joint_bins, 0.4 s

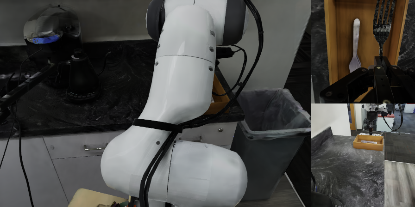R joints 4 43 -4 -82 3 128 -26, 729 1 333, 2 -2 -100, -41 91 -2, 7. Camera -283 -45 976, 75 20 -63, 26 -97 0

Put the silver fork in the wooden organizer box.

126 153 129 143 129 138 128 0
